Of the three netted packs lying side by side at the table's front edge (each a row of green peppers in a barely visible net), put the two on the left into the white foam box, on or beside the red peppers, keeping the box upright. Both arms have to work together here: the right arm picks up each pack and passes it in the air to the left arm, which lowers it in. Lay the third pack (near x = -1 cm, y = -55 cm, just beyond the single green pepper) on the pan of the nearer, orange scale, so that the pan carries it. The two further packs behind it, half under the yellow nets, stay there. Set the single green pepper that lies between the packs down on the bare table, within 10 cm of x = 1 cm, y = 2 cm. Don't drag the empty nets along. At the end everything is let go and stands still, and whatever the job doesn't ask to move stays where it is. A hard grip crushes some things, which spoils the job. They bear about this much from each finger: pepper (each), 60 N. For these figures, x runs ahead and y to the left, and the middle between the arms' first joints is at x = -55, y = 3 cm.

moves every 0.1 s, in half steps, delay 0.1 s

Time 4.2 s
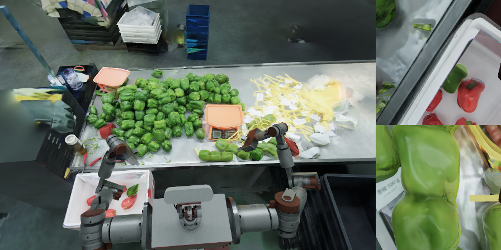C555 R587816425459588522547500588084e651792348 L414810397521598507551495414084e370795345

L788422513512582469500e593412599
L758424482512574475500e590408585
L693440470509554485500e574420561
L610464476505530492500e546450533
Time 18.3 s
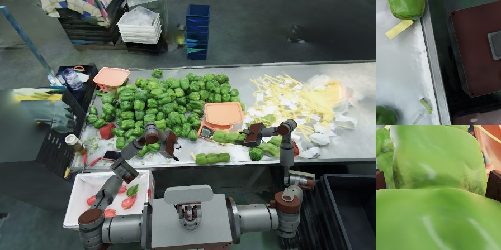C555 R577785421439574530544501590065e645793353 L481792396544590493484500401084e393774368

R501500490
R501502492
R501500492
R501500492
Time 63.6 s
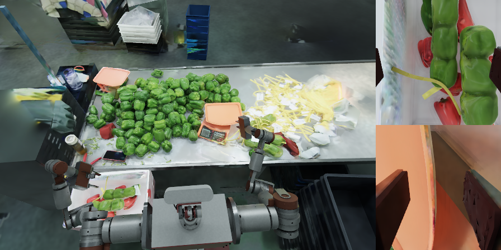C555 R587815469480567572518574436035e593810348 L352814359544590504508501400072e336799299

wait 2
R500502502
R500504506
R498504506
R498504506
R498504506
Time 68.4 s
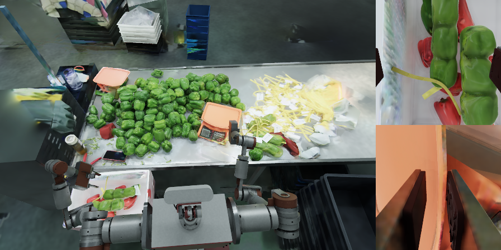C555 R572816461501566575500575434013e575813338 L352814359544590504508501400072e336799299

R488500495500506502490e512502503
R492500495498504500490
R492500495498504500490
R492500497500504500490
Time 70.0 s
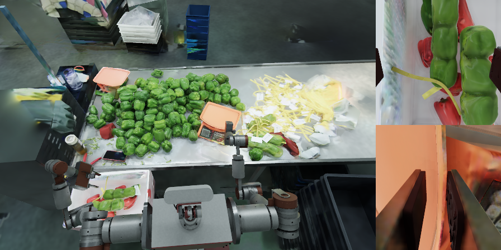C555 R567816459508568573494573432013e576813340 L352814359544590504508501400072e336799299

R494502500e513498511
R496502500498500498490
R496502500496502498490
hold
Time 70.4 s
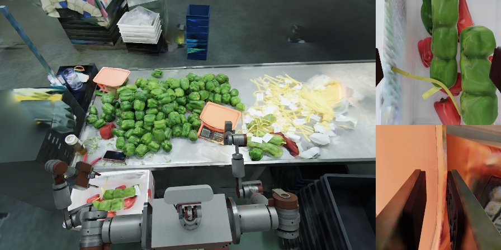C555 R566816459510569572494572431013e577813341 L352814359544590504508501400072e336799299

hold
Re510502503
Re510502503
hold
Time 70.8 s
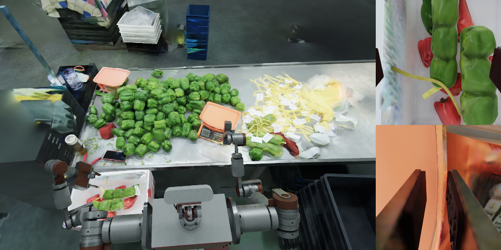C555 R565816459511570571493572431013e577812342 L352814359544590504508501400072e336799299

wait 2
R500502498
R500502498500498500490
R500500498500494500490
R498502496500492500490
R498502496500492500490
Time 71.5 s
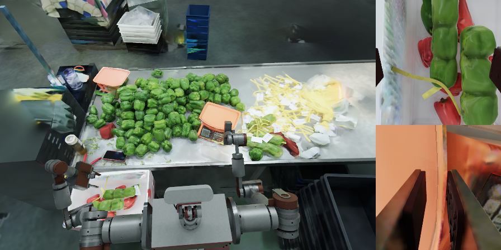C555 R565816459509569571496572431013e578813342 L352814359544590504508501400072e336799299

R500500496500494500490
R500500496500498500524
R500502498500500500524
R500502500500500500513
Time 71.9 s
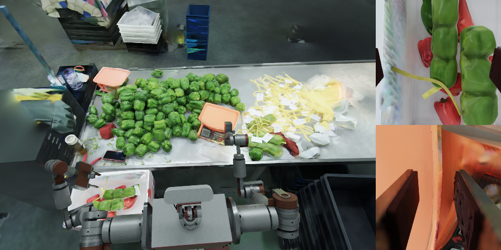C555 R565817458506570571498571430029e579813341 L352814359544590504508501400072e336799299

hold
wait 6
R499492492
R499484486
R499482484
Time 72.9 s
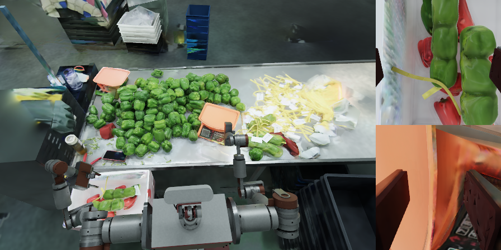C555 R565816456506570571498571430036e580813341 L352814359544590504508501400072e336799299

R499484484
R499482484
R499480484
R499480486
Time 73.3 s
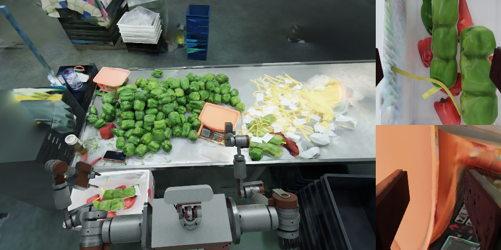C555 R565812453506570571498571430036e579813341 L352814359544590504508501400072e336799299

R499478488
R499478488
R497478488
R498488494e509498509
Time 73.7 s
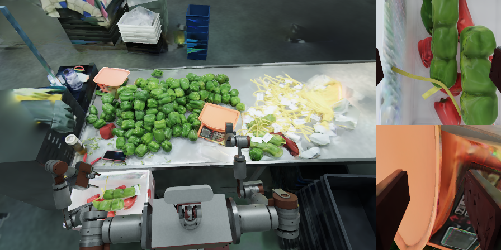C555 R564808450506570571498571430036e578813342 L352814359544590504508501400072e336799299

Re512500507
hold
hold
hold
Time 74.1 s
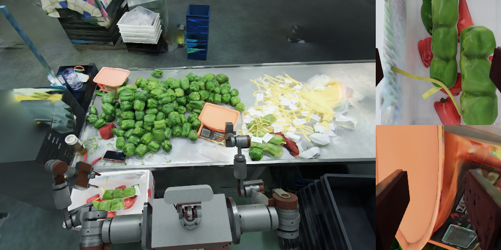C555 R564807449506570571499571430036e579812343 L352814359544590504508501400072e336799299

R494502502498496498500e500498504
R477504506496490494500e493492512
R455504513493480489500e487484519
R433506517491470483500e478476528
R414506520490460477500e473470536
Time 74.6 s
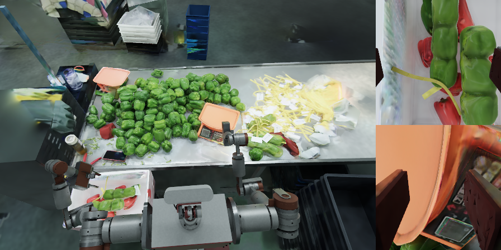C555 R558808451503573569511568428036e577810346 L352814359544590504508501400072e336799299

R402508519488454473500e469462542
R396506519486450471500e465456544
R393504514486446467500e463450545
R397502507488444465500e463448541
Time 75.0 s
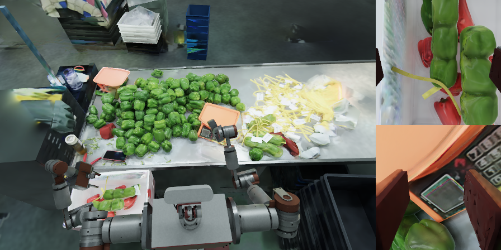C555 R537810455496579561550554433036e570802354 L352814359544590504508501400072e336799299

R402502503489442463500e463446539
R408500499489442463500e463442537
R420498496490446465500e464444533
R434498493490450467500e468446528
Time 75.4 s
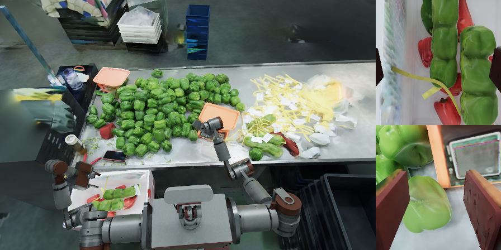C555 R517811456495586551587529460036e562790362 L352814359544590504508501400072e336799299

R446498492490454469500e470450526
R460498493494462473500e477456518
R470498494496470478500e481464515
R480498495495478484500e485472511
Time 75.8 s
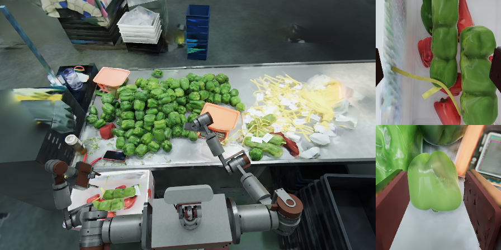C555 R506812454499590545599507489036e557781367 L352814359544590504508501400072e336799299

R488498497497488490500e489482507
Re496492502
hold
hold
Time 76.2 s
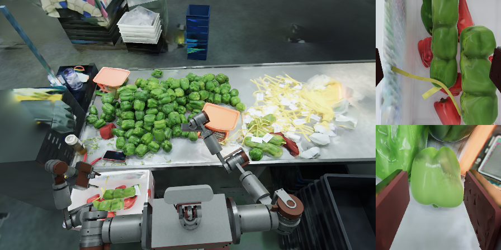C555 R504811453501590543600500497036e555777368 L352814359544590504508501400072e336799299

hold
hold
R502508502500500500540
R502516502500500500540
R500514502500500500529
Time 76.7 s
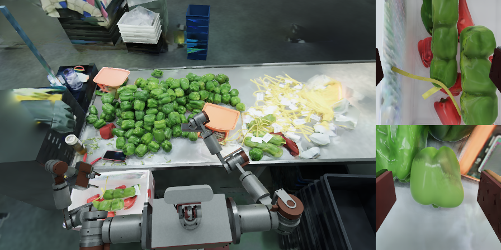C555 R504812453501590543600500497065e555777368 L352814359544590504508501400072e336799299

R500514502500500500509
R500514502
R500514502
R500510502
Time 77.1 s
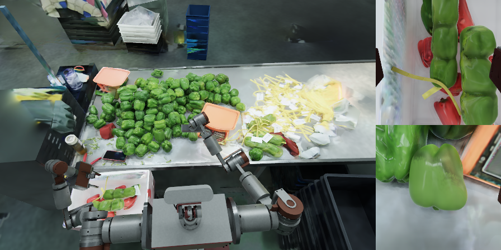C555 R504815454501590543600500497083e555778367 L352814359544590504508501400072e336799299

R500510500
R502510500
R502510500
R500508502
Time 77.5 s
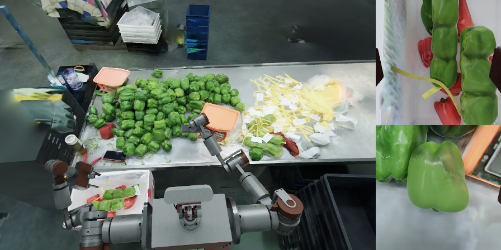C555 R504817454501590543600500497083e555779367 L352814359544590504508501400072e336799299

R500508502
R500506500
R500504500
R500504500
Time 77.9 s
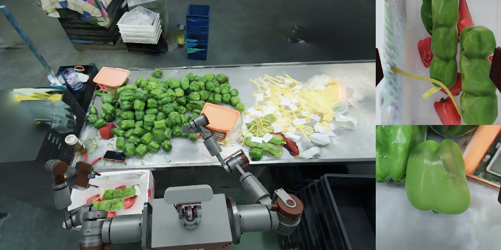C555 R504819454501590543600500497083e555780367 L352814359544590504508501400072e336799299

R500506502
R500506502
R502504500
R500504500
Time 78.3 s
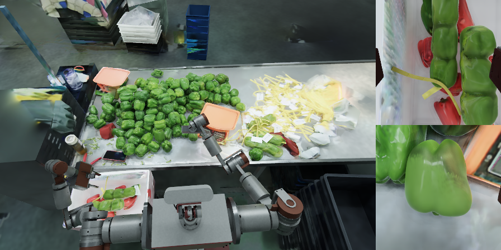C555 R504820454501590543600500497083e555780367 L352814359544590504508501400072e336799299

R500506500
R500506500
R500506500
R500504502
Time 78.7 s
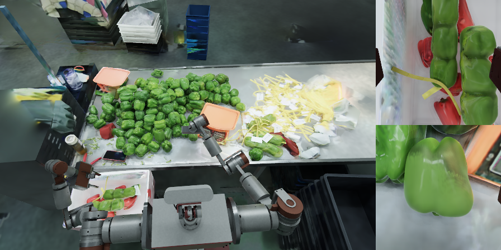C555 R504821454501590543600500498083e555780366 L352814359544590504508501400072e336799299

R500504500
hold
hold
hold
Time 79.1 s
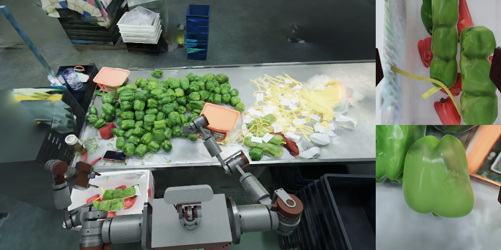C555 R504822454501591542600500497083e556781366 L352814359544590504508501400072e336799299

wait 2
R500510500500494500500
R502522500500486500500
R502524498500488500500
R502522498500492500500
R500514498
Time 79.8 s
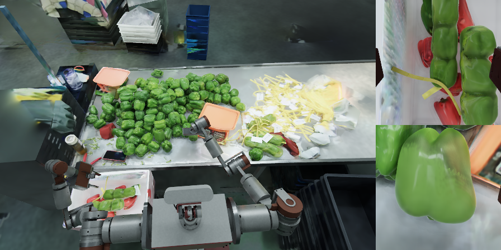C555 R504826454499590543600500504083e557784365 L352814359544590504508501400072e336799299

R500514500
R500516500
R500514500
R500514500
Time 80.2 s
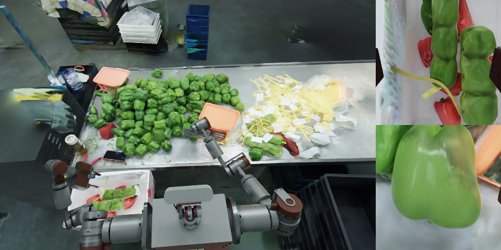C555 R504828454498590543600500506083e558785365 L352814359544590504508501400072e336799299

R500514500
R500512500
R500510500
R500506500
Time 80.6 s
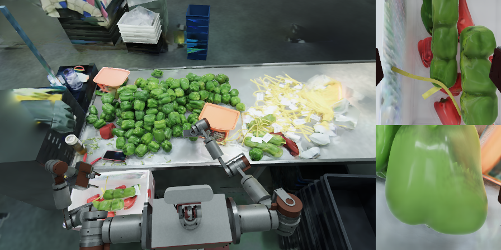C555 R504831454498590543600500506083e558786364 L352814359544590504508501400072e336799299

R500506500
R500508500
R500508500
R500508500e510502505
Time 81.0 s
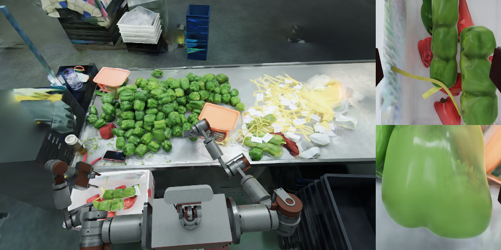C555 R504832454498590543600500506083e558786364 L352814359544590504508501400072e336799299

R500506500e510502505
R502506500
R500504500
R500504500
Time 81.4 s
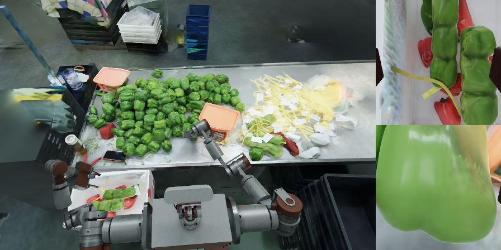C555 R504834454498590543600500506083e559787364 L352814359544590504508501400072e336799299

R500504500
R500506500
R500504500
R500504500
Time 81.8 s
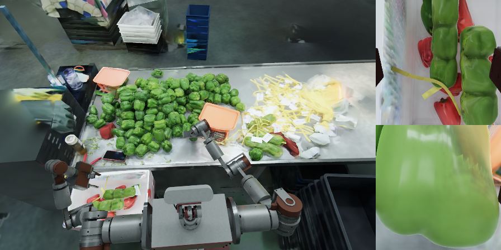C555 R504834455498590543600500506083e559787364 L352814359544590504508501400072e336799299

R500506500
R500504498
R500502498
R500504500
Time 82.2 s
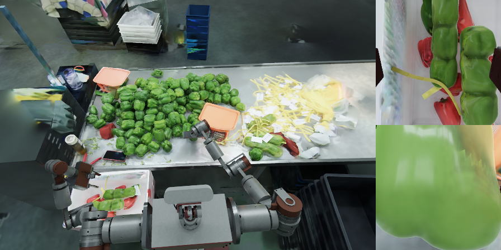C555 R504836454498590543600500506083e560787364 L352814359544590504508501400072e336799299

R500506500
hold
R500500500500498500460
R500500500500498500460
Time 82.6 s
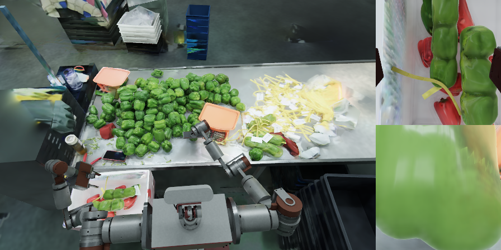C555 R504836454497590543600500506075e560787364 L352814359544590504508501400072e336799299

R500500500500500500460
R500500500500500500460
R500500500500500500460
R500500500500500500460
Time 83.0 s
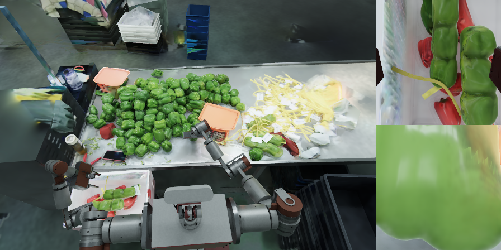C555 R504836454497590543600500507065e560787364 L352814359544590504508501400072e336799299

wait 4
R506498498
R512496497
R516498495
R518500497
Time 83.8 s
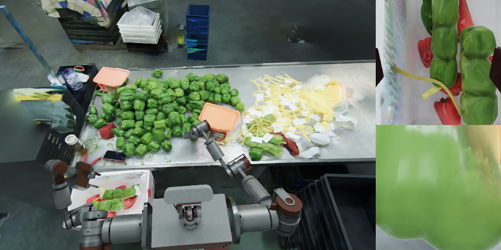C555 R505836454497590543600500507065e561788363 L352814359544590504508501400072e336799299

R518502497
R518502497
R520502495
R520502495
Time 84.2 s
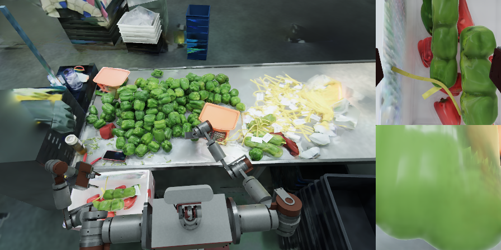C555 R506835453495590543600501508065e563790363 L352814359544590504508501400072e336799299

R516502499
R514502499
R518502499
R516502499
